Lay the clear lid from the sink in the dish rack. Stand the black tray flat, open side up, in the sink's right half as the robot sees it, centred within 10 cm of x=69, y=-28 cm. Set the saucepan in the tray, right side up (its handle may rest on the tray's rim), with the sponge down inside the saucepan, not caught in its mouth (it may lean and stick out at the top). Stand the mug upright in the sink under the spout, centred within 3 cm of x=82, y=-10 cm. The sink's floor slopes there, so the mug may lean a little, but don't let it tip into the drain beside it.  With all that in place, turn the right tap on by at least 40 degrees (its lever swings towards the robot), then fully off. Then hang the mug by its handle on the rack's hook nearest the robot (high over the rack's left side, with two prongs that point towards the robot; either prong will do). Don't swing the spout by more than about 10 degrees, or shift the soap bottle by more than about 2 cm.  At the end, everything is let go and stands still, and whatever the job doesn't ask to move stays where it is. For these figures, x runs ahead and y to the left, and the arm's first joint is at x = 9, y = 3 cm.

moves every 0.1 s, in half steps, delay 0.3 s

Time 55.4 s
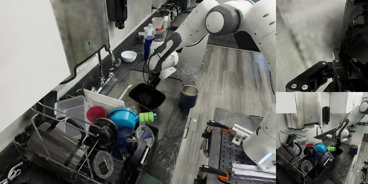C539 R524694490496600498436496424012e583553421

R502538509492504500490
R505538507494504501490
R505536505494504501490
R505536505494504501490
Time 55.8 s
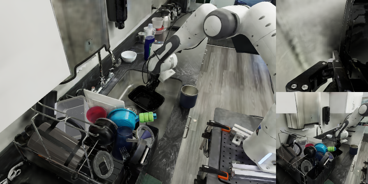C539 R523699490494600496435493424012e583557423

R505532505
R505526505
R505524505
R505524505
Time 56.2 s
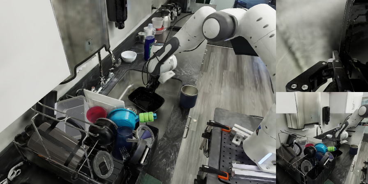C539 R523702490494600495435492424012e583560424

R505524503
R505524503
R505522503
R505518503
R503514503
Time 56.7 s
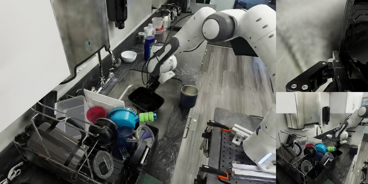C539 R523703490493600493435490425012e583561425

R504510501
R504508501
R504508501
R504506501
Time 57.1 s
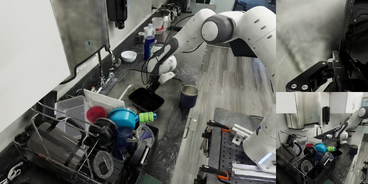C539 R523704491493599492434489426012e583562425

R504506499
R504506499
R504506499
R504506499
R504506499
R504506499
R504506499
R504506499503500497520
R504506499503500497520
R504506499503500497519
R500500502502500498511
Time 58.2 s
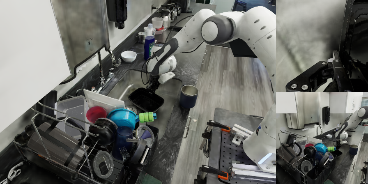C539 R523704491493599492434489426013e582563425

R495490505
R494484507
R499486506
R502490502
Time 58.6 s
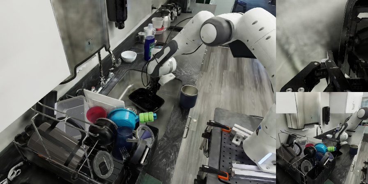C539 R524707490494599492434490425032e582564425

R504492499
R503492497
R503494495
R503494495
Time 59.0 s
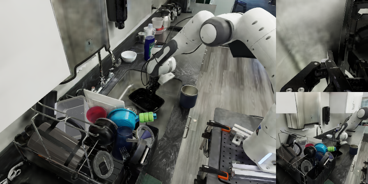C539 R523706491494600493434490425032e582564425

R506452491
R507410489
R504384454491494502505
R504372417481488504505
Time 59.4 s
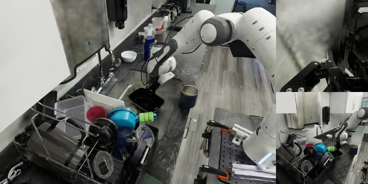C539 R523704492493600493434491426032e582561424

R502378380474482506508
R502386361469478509500
R506392356467476511508
R508394356466476513500
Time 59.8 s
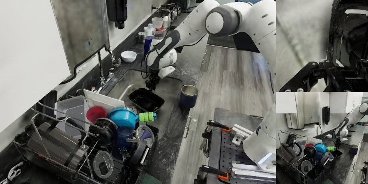C539 R521691488493599491435489425038e584552422

R505394360468476513508
R502394361468476515500
R500396361470476516508
R498396362470476516500
